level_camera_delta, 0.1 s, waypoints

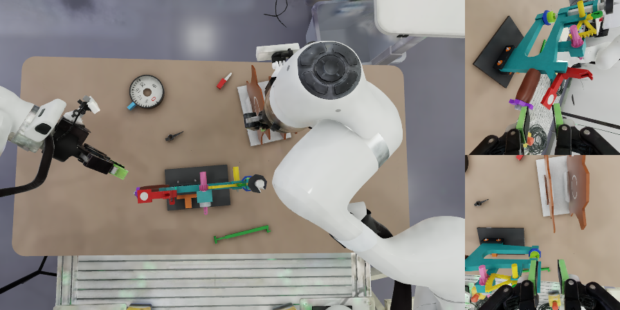R 126 688 123, -1 100 0, 99 1 14, 25. L -217 795 27, 76 50 -42, 42 -86 -28, 29. Camera 1020, 6 99 8, 100 -6 0

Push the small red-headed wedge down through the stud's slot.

R500500500500500500501 L496501507508497506501
